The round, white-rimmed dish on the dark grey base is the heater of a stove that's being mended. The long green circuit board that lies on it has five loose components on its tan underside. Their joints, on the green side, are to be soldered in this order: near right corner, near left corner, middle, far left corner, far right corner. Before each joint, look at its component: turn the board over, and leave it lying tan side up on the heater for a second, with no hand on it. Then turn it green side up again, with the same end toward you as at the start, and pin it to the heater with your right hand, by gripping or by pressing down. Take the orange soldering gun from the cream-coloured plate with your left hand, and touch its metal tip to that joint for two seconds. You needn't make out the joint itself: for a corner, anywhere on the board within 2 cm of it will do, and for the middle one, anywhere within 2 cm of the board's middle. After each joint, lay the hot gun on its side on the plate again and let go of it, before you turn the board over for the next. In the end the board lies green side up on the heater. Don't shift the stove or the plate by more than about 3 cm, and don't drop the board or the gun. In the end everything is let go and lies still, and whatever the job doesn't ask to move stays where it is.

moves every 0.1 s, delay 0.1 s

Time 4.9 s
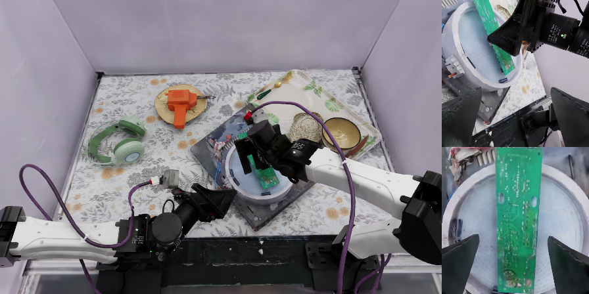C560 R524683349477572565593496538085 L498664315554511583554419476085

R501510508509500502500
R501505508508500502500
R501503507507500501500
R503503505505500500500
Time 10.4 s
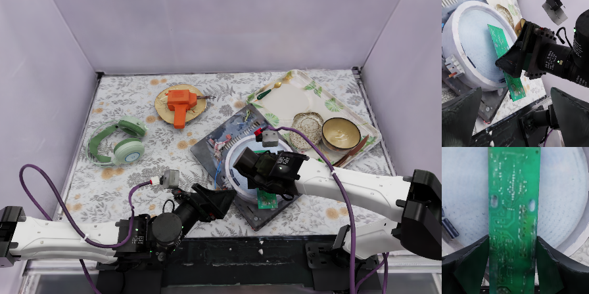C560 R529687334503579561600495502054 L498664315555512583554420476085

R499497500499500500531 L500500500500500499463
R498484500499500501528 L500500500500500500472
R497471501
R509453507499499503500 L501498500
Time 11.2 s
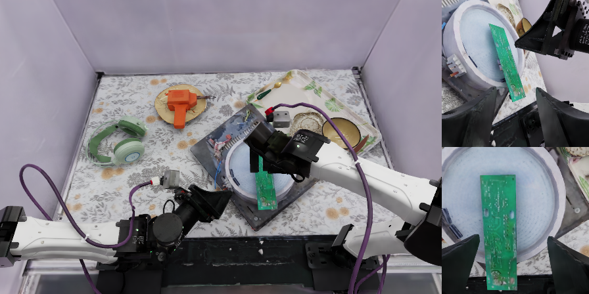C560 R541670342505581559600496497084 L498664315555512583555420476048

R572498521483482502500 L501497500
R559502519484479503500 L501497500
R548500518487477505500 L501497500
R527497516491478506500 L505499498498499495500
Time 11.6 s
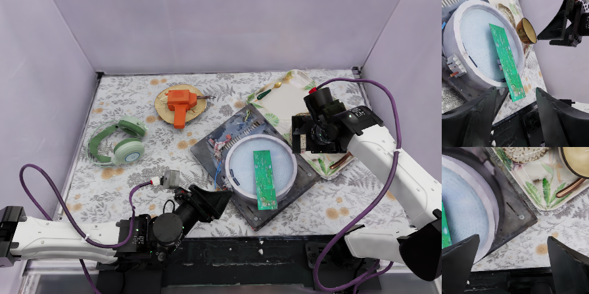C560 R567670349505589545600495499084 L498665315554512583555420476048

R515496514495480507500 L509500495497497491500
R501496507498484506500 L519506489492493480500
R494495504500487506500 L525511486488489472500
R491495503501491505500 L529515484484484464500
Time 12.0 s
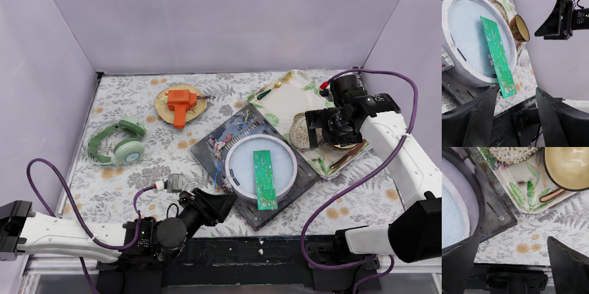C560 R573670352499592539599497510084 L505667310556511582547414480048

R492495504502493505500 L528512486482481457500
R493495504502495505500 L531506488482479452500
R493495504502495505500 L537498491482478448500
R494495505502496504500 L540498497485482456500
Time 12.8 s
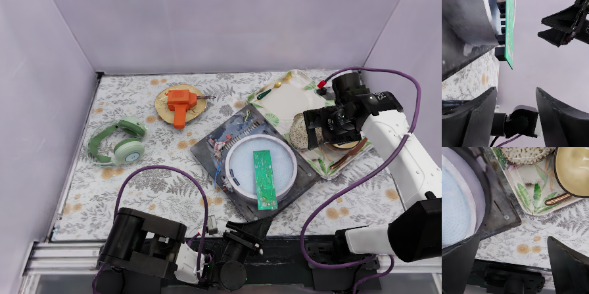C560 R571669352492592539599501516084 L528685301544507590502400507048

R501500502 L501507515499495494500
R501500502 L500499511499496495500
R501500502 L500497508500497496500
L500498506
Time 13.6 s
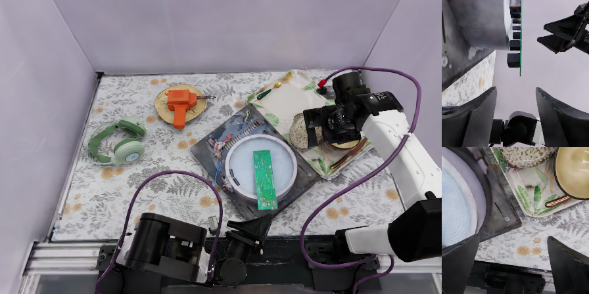C560 R571668353492591540599502516084 L528687304542505591494401508048

L499501504501498503500
L500502502
L499502501
L499502501
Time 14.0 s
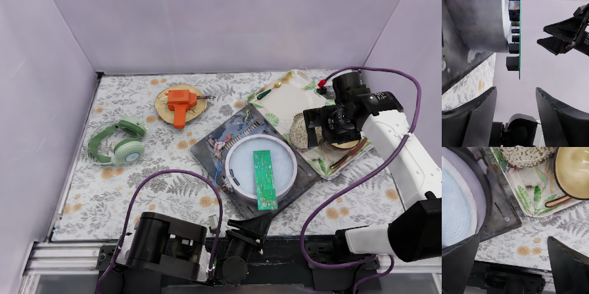C560 R571668353492591540599502516084 L528687305541505591495400508048

L499502501
hold
hold
hold
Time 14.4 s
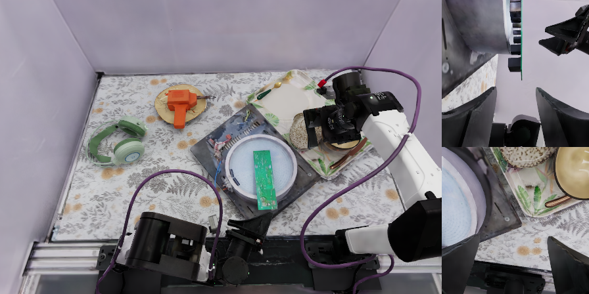C560 R571668353492591540599502516084 L528688305540505592497400507048

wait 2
L500499503
L500499507
L501500513499499499500
L502501517
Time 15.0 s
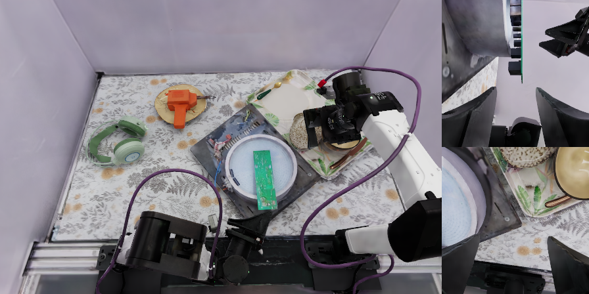C560 R571668353492591540599502516084 L527688307538505593497400507048

L503501517
L505501515498502499500
L505501509498503499500
L506501504498504499500
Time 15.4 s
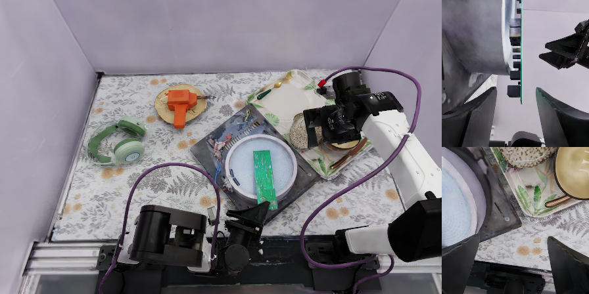C560 R571668353492591540599502516084 L527688314534506594497400508048

L506500499498504498500
L506499498499504497500
L505498497499504497500
L505497497499503496500
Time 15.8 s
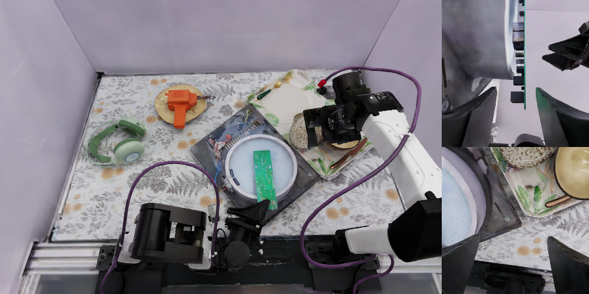C560 R571668353492591540599502516084 L527689314535507593499400508048

L504497497499503497500
L504498497499503497500
L504498497499503497500
L503498498499502497500
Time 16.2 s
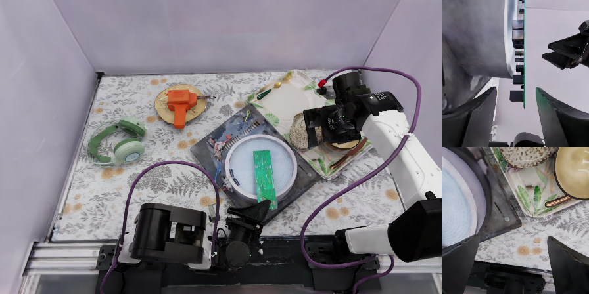C560 R571668353492591540599502516084 L528688314537507593498400508048

L501499499
hold
hold
hold
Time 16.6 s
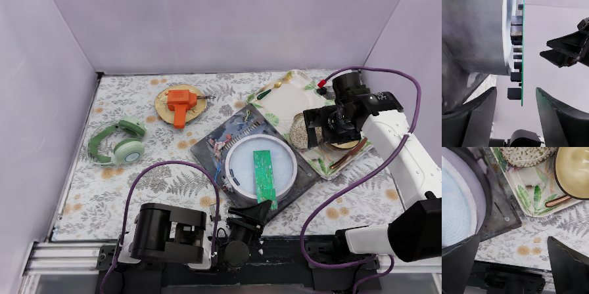C560 R571669353492591540599502516084 L529688314538507592496400509048

hold
hold
L499501500500500501460
L499501500500500501460
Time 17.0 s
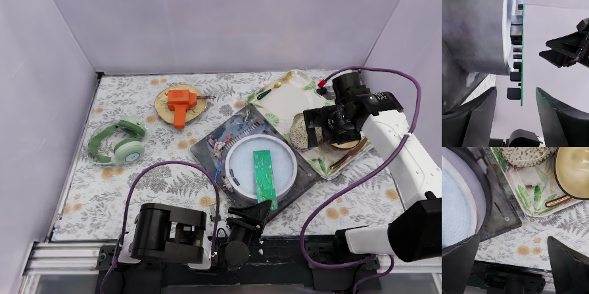C560 R571669353492591540599502516084 L529688314538507592495401509038

L499501500500500501462
L499501500500500501483
L499501500500500501483
L499501500500500501483
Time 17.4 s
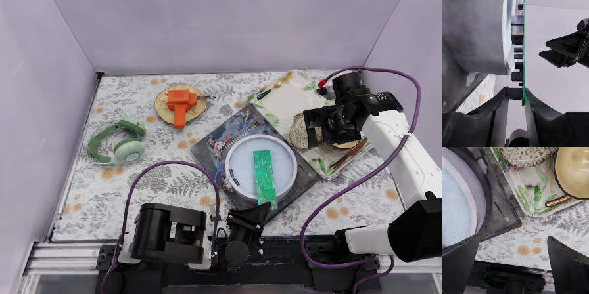C560 R571669353492591540599502516084 L529688314538507592495401509017

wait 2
L499495500501500501490
L499489500
L498478501506500507490
L496468501511500514490
L491466503520500533490
L487470504527500550490
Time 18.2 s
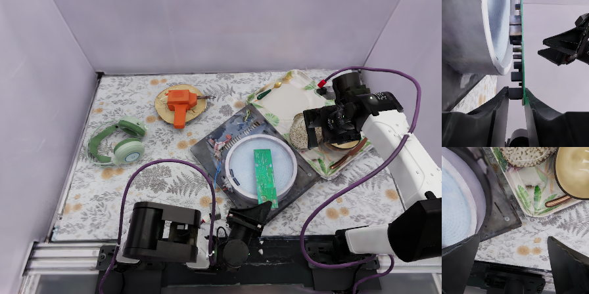C560 R571669353492591540599502516084 L528683314539505592506400503017

L483479505532500566490
L481488506535499576490
L480496507536498583490
L479500507538498587490
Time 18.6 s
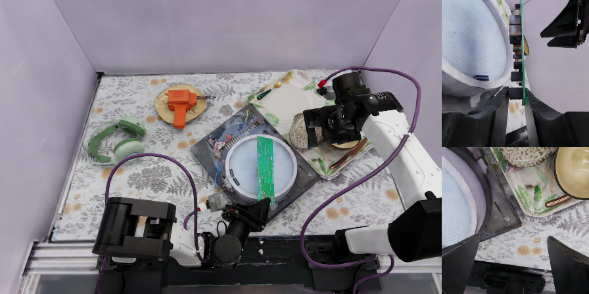C560 R571669353492591540599502516084 L525677315538500592559423476017

L478500507539498590490
L478494507539498590490
L478488507540498591490
L480484506541498592490
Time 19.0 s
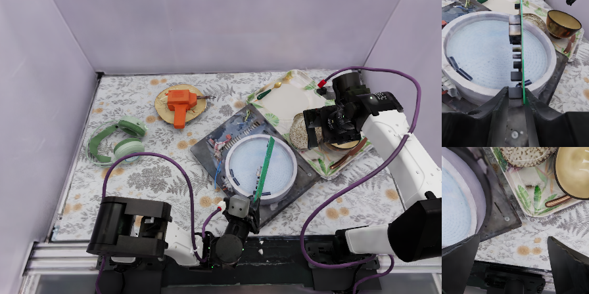C560 R571669353492591540599502516084 L519681317538500593592494462017

L481484505542498593490
L481486504542498596490
L482493504542498596490
L483497503541499597490
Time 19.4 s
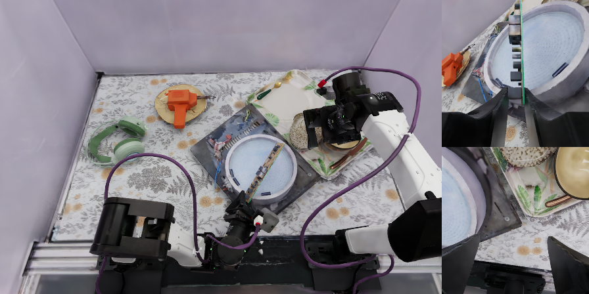C560 R571669353492591540599502516084 L514681319538500592569567472017

L486501502535499582490
L488505500528500568490
L491509499519500547490
L494510498510500526490
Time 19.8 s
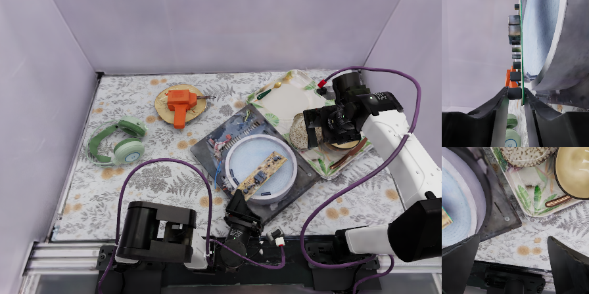C560 R571669353492591540599502516084 L511686320539502592506600495017

L498505497504499509490
L499503497
L499502497
L499502497
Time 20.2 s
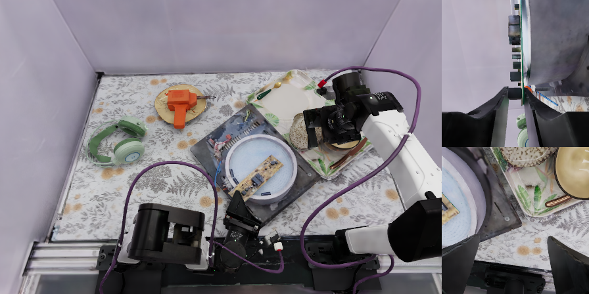C560 R571669353492591540599502516084 L511687320539502592499600498017

L499501497
L499501497
L499501497
L499501497
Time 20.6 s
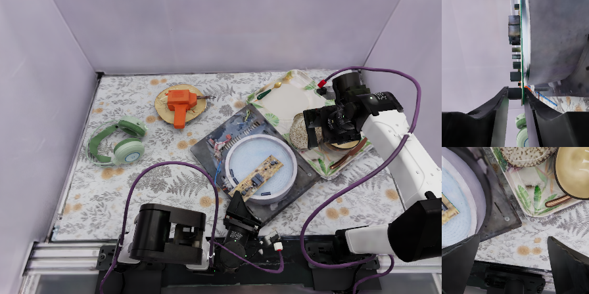C560 R571669353492591540599502516084 L511687320539502592499600498017

L499501497
L500500498
hold
hold
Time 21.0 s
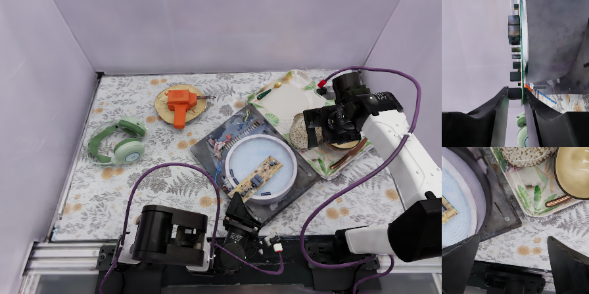C560 R571669353492591540599502516084 L511688319538502592498600499017

hold
hold
L501500500500501500536
L501500500500501500536
L501500500500501500533
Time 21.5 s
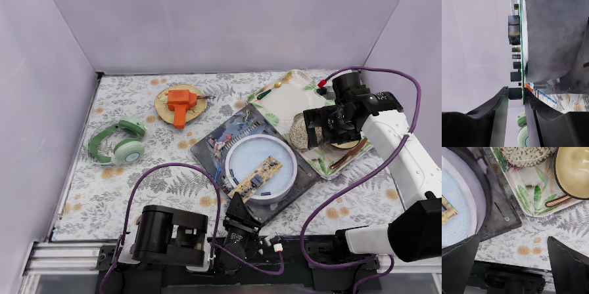C560 R571669353492591540599502516084 L511688319538502593497600499049

hold
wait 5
L499499497
L497499494
L494499488
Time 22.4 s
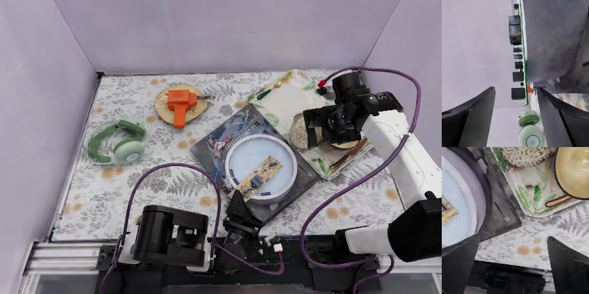C560 R571669353492591540599502516084 L511688319538502592497600499052

L490499484
L486499483
L483498486500497498500
L484497491500496497500
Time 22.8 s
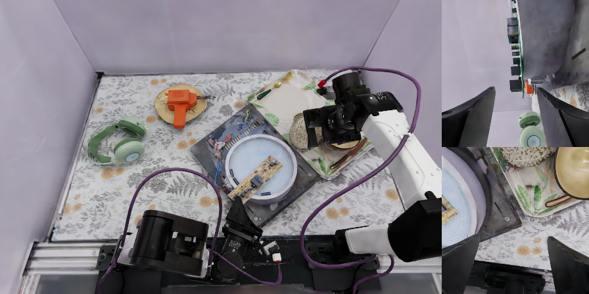C560 R571669353492591540599502516084 L510689313542502591495600500052

L485496494500496497500
L487495498499496496500
L489495500499497496500
L491495501499497496500
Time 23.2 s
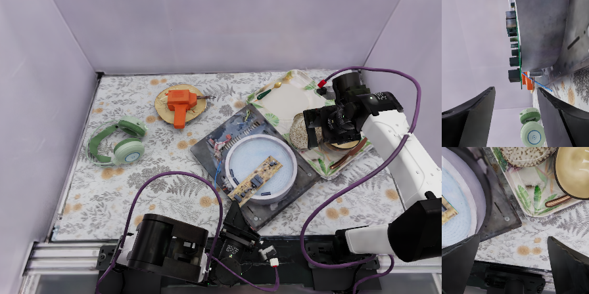C560 R571669353492591540599502516084 L509689312541502591495600500052

L492495501499497496500
L493496501499497496500
L493496501499497496500
L494496500500498497500
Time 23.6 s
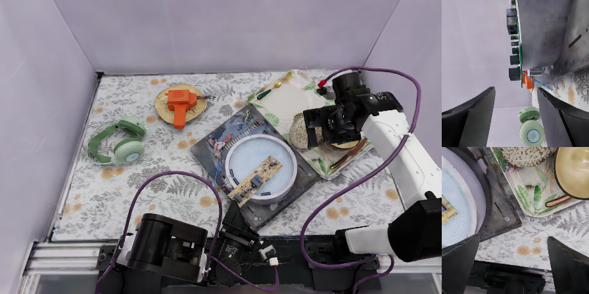C560 R571669353492591540599502516084 L508688312540502592496600500052

L495497500
L498499500
hold
hold
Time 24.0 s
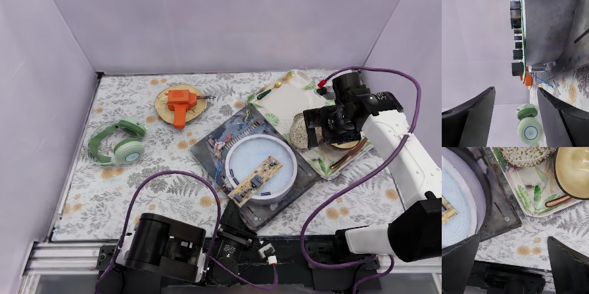C560 R571669353492591540599502516084 L506687312538501592499600499052

hold
hold
hold
hold
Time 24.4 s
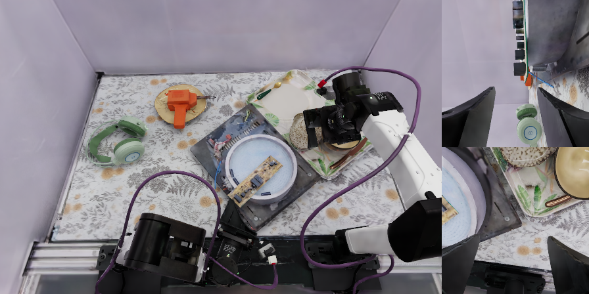C560 R571669353492591540599502516084 L506687312538501592499600500052

L501502500
L501502500
L503503502
L504503505499502501500
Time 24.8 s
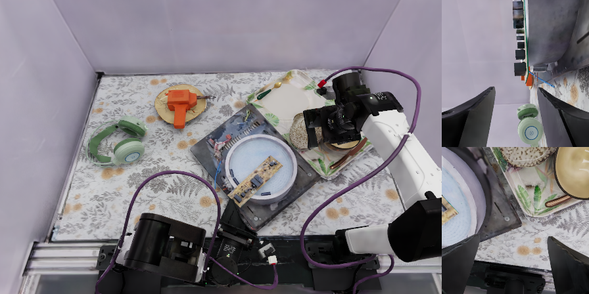C560 R571669353492591540599502516084 L506687312538501592499600500052

L508503510499503501500
L512503515498505501500
L513503518498505500500
L513503517498506500500
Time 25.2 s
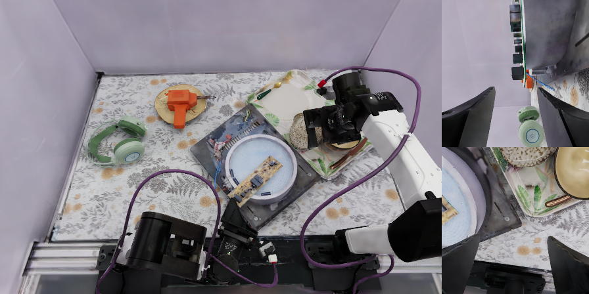C560 R571669353492591540599502516084 L508688315540502592496600500052

L512502512498506499500
L511502508498505499500
L508501505498504499500
L506501504
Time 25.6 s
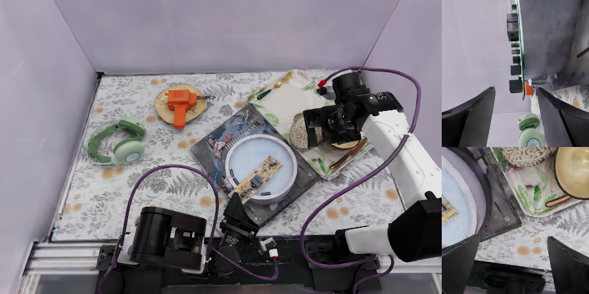C560 R571669353492591540599502516084 L510688317543503590496600499052

L504501503
L503500503
L503500503
L502499503
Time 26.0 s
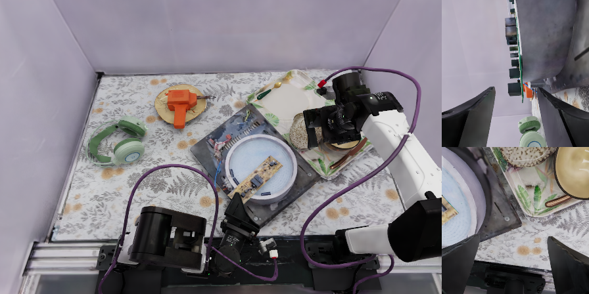C560 R571669353492591540599502516084 L510689317545503589495600499052

L502499503
L502498502
L502497501
L502496500
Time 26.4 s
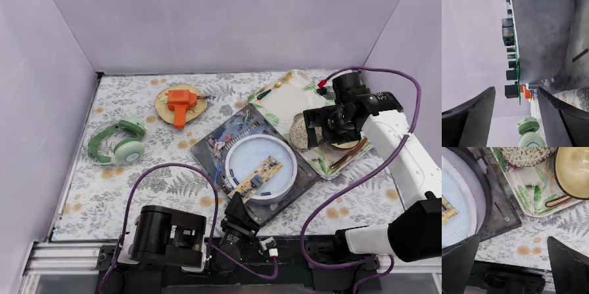C560 R571669353492591540599502516084 L511690318545504589495600498052

L501496500
L501496500
L501498500
hold
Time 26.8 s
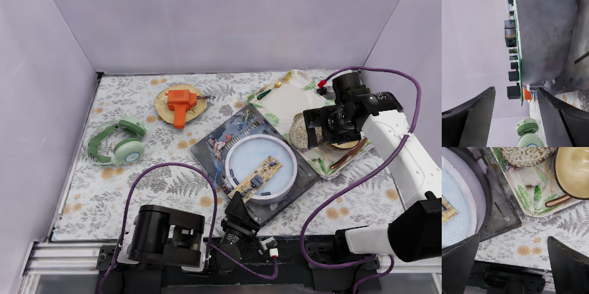C560 R571669353492591540599502516084 L511689318545504589496600497052

hold
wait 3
L499500500501499500460
L499500500501499500460
L499500500500499500460
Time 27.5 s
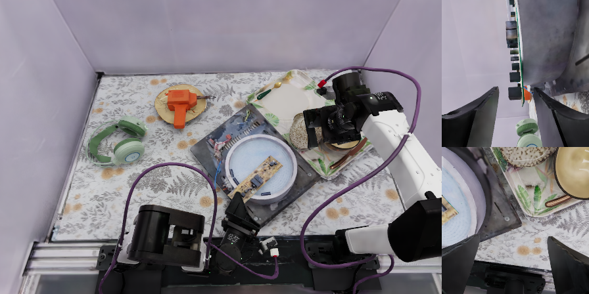C560 R571669353492591540599502516084 L511688318545504589498600497017

L499501500501499501483
L499501500501499502483
L499501500501499502483
L499502500
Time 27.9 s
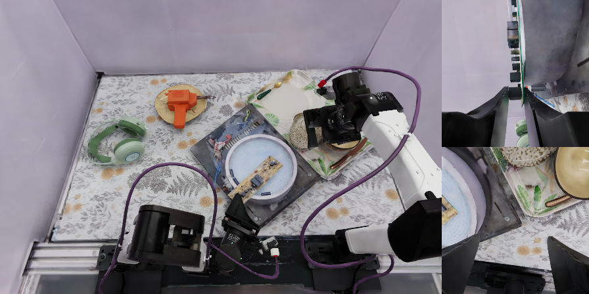C560 R571669353492591540599502516084 L511688318545503589498600497017

L499502500
L498497500
L498490500502500501490
L500479499499500493490
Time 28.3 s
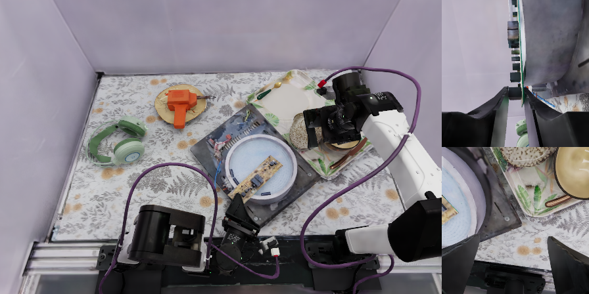C560 R571669353492591540599502516084 L511688318545503589498600498017

L502469499497499484490
L506466498487498463490
L511469497479498445490
L515481495471498430490
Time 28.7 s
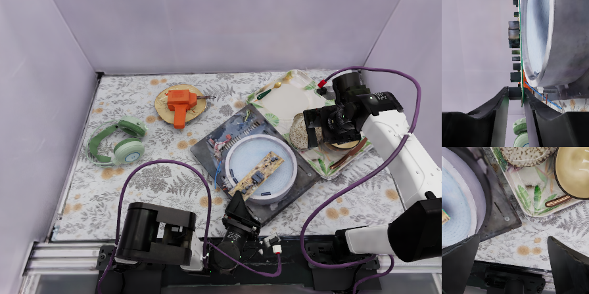C560 R571669353492591540599502516084 L512680318543499590519598492017

L517490494467499423490
L518497494464499419490
L519498494463499416490
L521496494463499412490
